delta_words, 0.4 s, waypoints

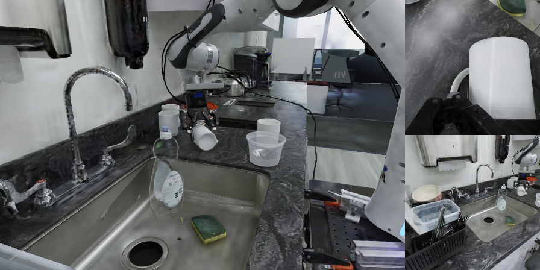R 1 313 867, 18 84 -51, -94 0 -33, 68. Camera 487, 0 33 94, 100 0 0

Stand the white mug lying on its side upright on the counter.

R right 14 up 42 away 7 tipaway 12 cw 7 tipright 4 close 40
